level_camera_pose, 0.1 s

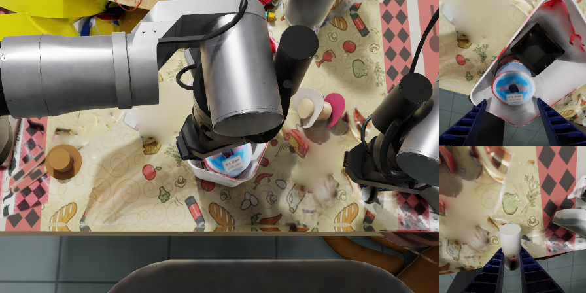R 271 811 127, 2 100 -1, 98 -2 -17, 21. L 38 737 171, 0 100 -1, 94 1 35, 75. Camera 858, 4 97 23, 100 -4 0
R568703282502600499598498483021 L510684293500600499594501535075

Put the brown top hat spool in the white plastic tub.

R557696284504600499598496481000 L506676293500600500594499535068
